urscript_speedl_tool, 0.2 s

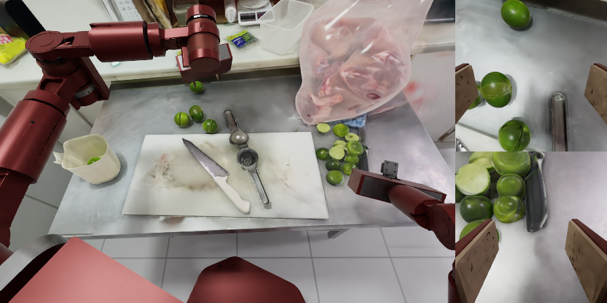R 324 530 241, 22 77 60, 94 0 -33, 45. L -109 452 573, -14 87 48, 96 0 28, 71. Base. Head 25 58. Camera 611, -7 84 54, 100 9 0

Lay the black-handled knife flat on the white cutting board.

speedl(in_tool([0.019, 0.058, 0.013, -0.12, 0.00, 0.14]), a=5) # right
rq_move(105) # right
speedl(in_tool([0.000, 0.000, 0.000, 0.00, 0.00, 0.00]), a=5) # left
rq_move(10) # left
set_base([0.000, 0.000, 0.00])
set_head([0.00, 0.00])
